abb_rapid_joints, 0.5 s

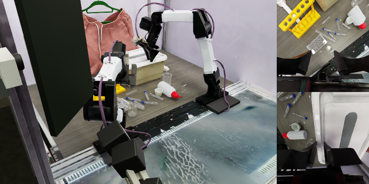R joints 21 109 103 -72 -22 -63, 348 -127 167, 2 42 -91, 100 -4 0, 26. L joints -40 40 41 -45 -1 -1, 164 172 167, 56 -44 -70, -62 -79 0, 87. Camera -684 659 723, 71 -48 -52, -57 -82 0
T_ROB_R: MoveAbsJ [21.1,109.3,102.5,-72.1,-22.1,-63.4], vmax, fine, tool0;
T_ROB_R: g_MoveTo 26.1;
T_ROB_L: MoveAbsJ [-40.0,40.0,41.1,-45.4,-1.3,-1.3], vmax, fine, tool0;
T_ROB_L: g_MoveTo 87.2;

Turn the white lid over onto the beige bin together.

T_ROB_R: MoveAbsJ [20.0,105.8,105.4,-74.5,-24.5,-61.0], vmax, fine, tool0;
T_ROB_R: g_MoveTo 25.9;
T_ROB_L: g_MoveTo 87.6;
